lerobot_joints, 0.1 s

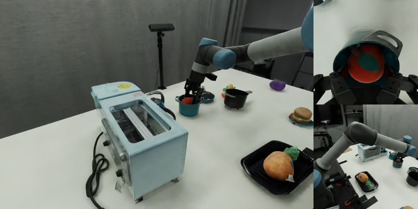R joints -195 -38 61 -115 -75 93, 823 -18 79, 8 25 -97, -95 31 0, 68. Camera 280 555 508, 71 -48 -51, -57 -82 -2
{"j1.pos": -195.1, "j2.pos": -37.6, "j3.pos": 61.3, "j4.pos": -114.5, "j5.pos": -75.2, "j6.pos": 93.1, "grip.pos": 80}

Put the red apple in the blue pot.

{"j1.pos": -195.1, "j2.pos": -37.7, "j3.pos": 61.7, "j4.pos": -114.7, "j5.pos": -75.2, "j6.pos": 93.0, "grip.pos": 93}
